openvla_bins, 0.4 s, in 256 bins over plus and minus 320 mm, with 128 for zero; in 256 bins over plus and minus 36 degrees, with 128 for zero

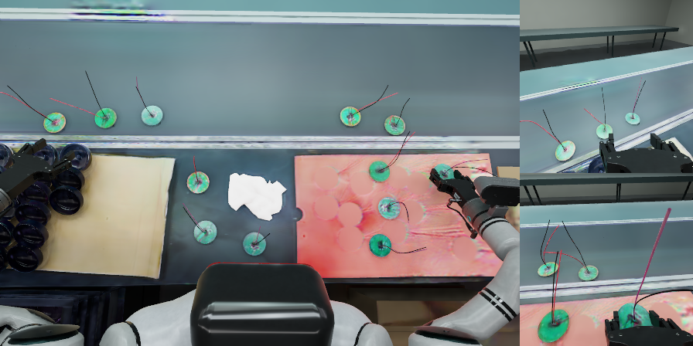R 482 5 828, 2 -53 85, 100 6 1, 55. L -439 -46 682, 30 -62 73, 92 38 -6, 64. Camera 863, 3 -21 -98

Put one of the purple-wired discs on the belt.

130 117 132 128 129 133 126 128 128 128 128 128 128 255
